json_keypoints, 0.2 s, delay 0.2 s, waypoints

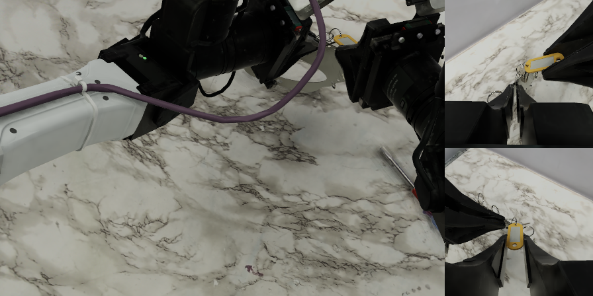R 533 -12 170, 69 66 -30, 65 -75 -14, 21. L 542 42 144, 72 -63 -28, -66 -75 -1, 2. Camera 134 -4 755, 36 14 -92, 37 -93 0
{"right": {"points": [450.1, -90.8, 205.8, 520.2, 3.0, 172.7, 546.5, -27.3, 167.2]}, "left": {"points": [455.6, 117.7, 178.3, 534.7, 33.5, 144.0, 549.4, 50.0, 144.3]}}

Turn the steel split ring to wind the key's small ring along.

{"right": {"points": [437.2, -80.2, 199.3, 508.5, 8.8, 160.7, 522.1, -5.5, 157.8]}, "left": {"points": [453.1, 121.5, 163.1, 533.0, 43.9, 117.2, 545.6, 59.4, 117.3]}}
